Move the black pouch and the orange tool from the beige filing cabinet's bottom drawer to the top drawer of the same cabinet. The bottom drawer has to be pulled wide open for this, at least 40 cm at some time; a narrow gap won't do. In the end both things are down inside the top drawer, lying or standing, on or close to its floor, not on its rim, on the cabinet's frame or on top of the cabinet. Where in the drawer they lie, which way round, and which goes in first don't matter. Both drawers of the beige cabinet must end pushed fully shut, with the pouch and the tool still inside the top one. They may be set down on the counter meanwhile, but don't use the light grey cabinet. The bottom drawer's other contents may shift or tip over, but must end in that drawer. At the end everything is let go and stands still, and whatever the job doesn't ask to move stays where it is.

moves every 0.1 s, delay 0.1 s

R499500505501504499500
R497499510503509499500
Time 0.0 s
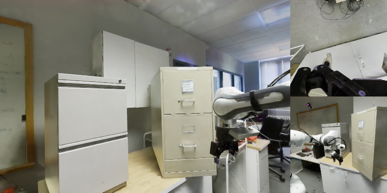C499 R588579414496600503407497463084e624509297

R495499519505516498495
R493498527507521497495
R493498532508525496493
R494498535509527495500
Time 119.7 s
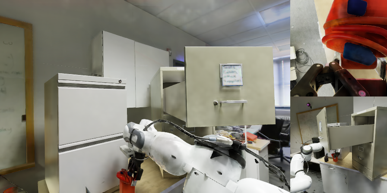C499 R476616446471595489455497589058e541551342

R507478498497502497490
R507478498497502497490
R507480497497502497490
R506486497498501497490
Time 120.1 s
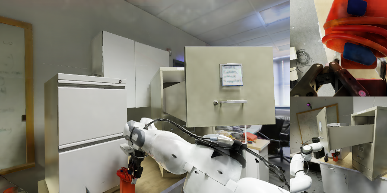C499 R477613446472595489457498590058e541551343

R504493497
R501499497
R500503498
R499504498
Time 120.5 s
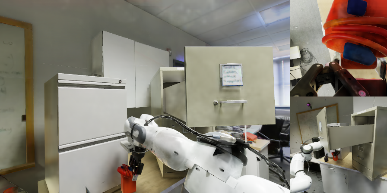C499 R478610446473596488457500590058e542550344

R499504499
R499504500
R499503500
R500503500
R500502501
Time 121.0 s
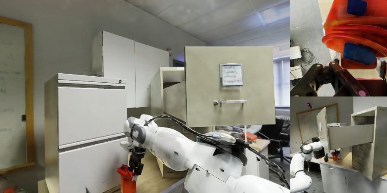C499 R478610445474596487457501590058e542550344

hold
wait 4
R500487499
R500475496
R499459491503500500490
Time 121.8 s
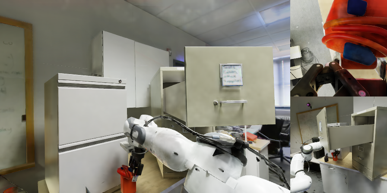C499 R478610445474596487457500590057e542550343

R498447485504500500490
R497434476506501499490
R497426470507501499490
R497423467508502498490
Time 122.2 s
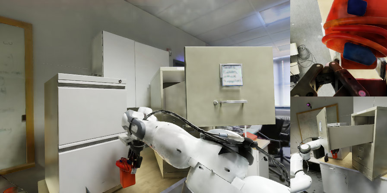C499 R477594443476597496457493590057e543545337

R498423465508502498490
R500425466508502498490
R500426468509502498490
R502425470509502498490
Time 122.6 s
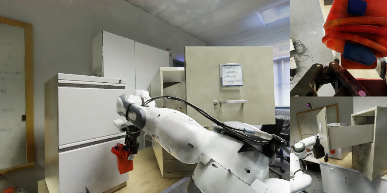C499 R475574434478597506458485590057e544539329

R502424471510502498490
R504423471510502499490
R506422471511501500490
R509422471511501500490
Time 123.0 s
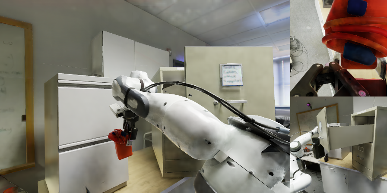C499 R475552426480596518460475588057e547534321

R511422471512501501490
R514423472512502502490
R516423472512502502490
R518423472512501503490
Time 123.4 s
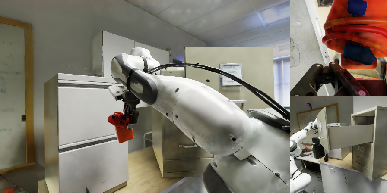C499 R478530418479593531461463584057e551530315

R519423473512501503490
R520423473513501504490
R521423473513501504490
R522423474513500505490
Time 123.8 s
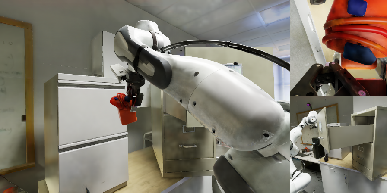C499 R484508411477587543464451579057e555526310

R523423475512500505490
R527423477512500506490
R530423478511500507490
R533423480511499509490
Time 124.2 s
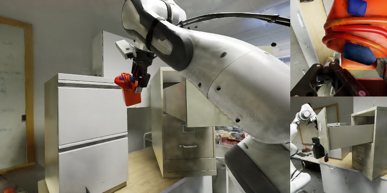C499 R492484403473579556468438572057e561522308

R535423480510498510490
R539425482509498511490
R541425484509497512490
R545429489508496513490
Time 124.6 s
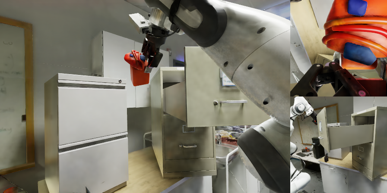C499 R501467398467571562473430566057e568517307

R548431493507495514490
R547443500504494513490
R543454505503493512490
R539462509502492511490
